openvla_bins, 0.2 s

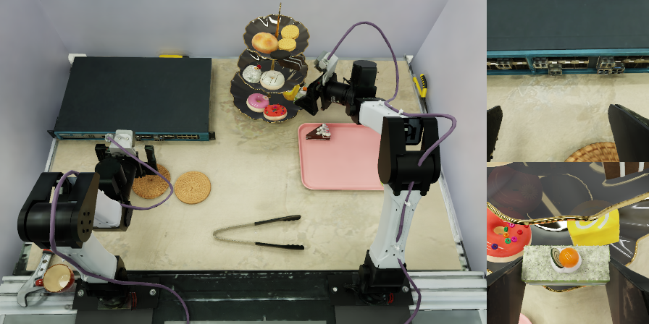R 180 -200 1093, -76 -33 56, 58 -72 38, 63. L -302 -30 1032, 0 -75 66, 100 3 4, 88. Camera 954, 1 -47 -88

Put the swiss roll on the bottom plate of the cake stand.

127 129 131 129 129 128 182 128 128 128 128 128 128 255
